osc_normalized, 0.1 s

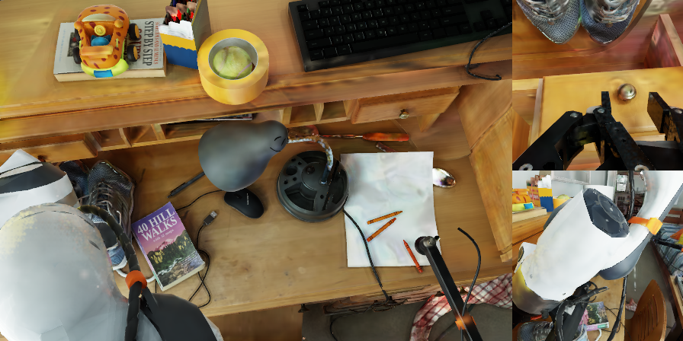R 605 350 224, 60 11 -79, -8 99 8, 42. Camera 244 -69 1115, 36 -1 -93, -4 -100 0

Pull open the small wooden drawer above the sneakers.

[0.018, 0.004, -0.024, 0.000, 0.000, 0.000, 0.05]
